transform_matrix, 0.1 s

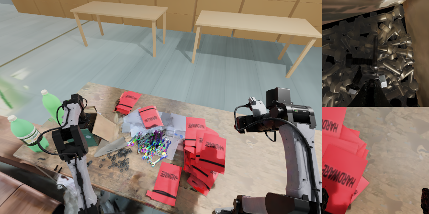R 274 -347 323, 50 2 -87, 1 -100 -1, 94. L 494 494 81, 17 18 -97, 96 -25 12, 7. Camera -123 46 867, 70 -3 -71, -5 -100 0
right matrix: 0.868 0.014 0.496 0.274 0.006 -1.000 0.018 -0.347 0.496 -0.012 -0.868 0.323; gripper: 0.094
left matrix: 0.217 0.961 0.169 0.494 0.951 -0.247 0.184 0.494 0.219 0.121 -0.968 0.081; gripper: 0.007

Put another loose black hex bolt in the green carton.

right matrix: 0.868 0.015 0.496 0.274 0.007 -1.000 0.019 -0.347 0.496 -0.013 -0.868 0.323
left matrix: 0.210 0.964 0.165 0.495 0.938 -0.246 0.244 0.500 0.276 0.104 -0.956 0.083; gripper: 0.000
